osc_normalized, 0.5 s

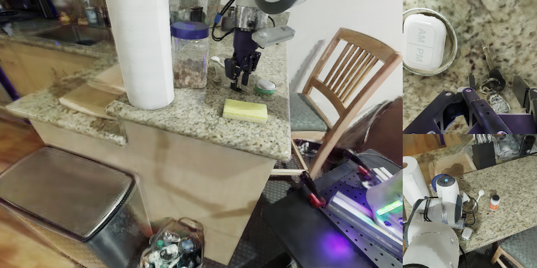R 477 221 22, -2 -2 -100, -21 98 -1, 48. Camera 25 613 313, 65 -38 -66, -46 -88 5

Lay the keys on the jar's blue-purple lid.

[-0.003, -0.004, -0.003, -0.002, 0.004, -0.001, 0.82]
